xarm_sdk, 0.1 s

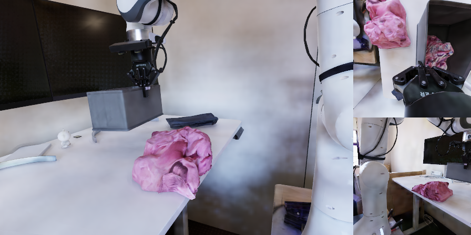R 580 -131 205, -2 1 -100, 99 10 -2, 4. Camera 133 512 291, 44 -87 -23, -90 -44 -4
arm.set_servo_cartesian([580.2, -131.1, 204.7, -178.7, -0.8, 95.7])
arm.set_gripper_position(38)

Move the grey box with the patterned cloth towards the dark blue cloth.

arm.set_servo_cartesian([586.1, -140.7, 163.1, -180.1, -0.2, 92.2])
arm.set_gripper_position(0)
